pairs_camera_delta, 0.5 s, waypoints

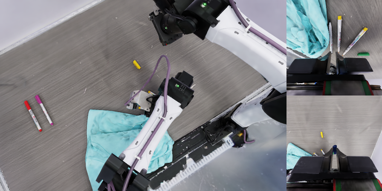R 67 -193 612, -26 -24 93, 85 -52 10, 13. L 78 74 705, -21 28 94, 21 -92 32, 18. Camera 752, 0 -19 -98

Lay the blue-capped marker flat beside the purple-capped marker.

R: position x=+0 y=+0 z=+0 rotation rx=+0.0 ry=+0.1 rz=+0.0 grip=-13 | L: position x=-1 y=+14 z=+13 rotation rx=+0.3 ry=+0.2 rz=-0.1 grip=-1
